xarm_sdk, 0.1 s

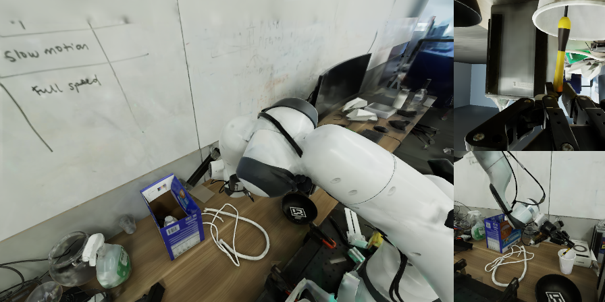R 521 -219 176, -30 -89 -34, 95 -31 -4, 11. Camera 109 394 836, 63 -49 -60, -63 -77 -3
arm.set_servo_cartesian([521.4, -219.5, 176.4, -173.6, 70.3, 78.1])
arm.set_gripper_position(112)

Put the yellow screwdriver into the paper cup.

arm.set_servo_cartesian([535.2, -224.3, 144.4, -179.3, 72.3, 73.3])
arm.set_gripper_position(2)
